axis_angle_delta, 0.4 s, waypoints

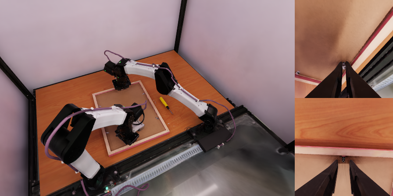R 480 8 26, 32 -3 -95, -4 -100 2, 24. L 114 108 25, 0 1 -100, -92 -40 0, 7. Camera -250 178 782, 59 -29 -76, -44 -90 0

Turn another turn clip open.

right position: 0.3 -0.1 0.4; rotation: 0.67 -0.38 -0.64 1.8; gripper: 2.5
left position: -0.2 0.3 -0.3; rotation: 0.62 0.15 -0.77 1.6; gripper: 0.0
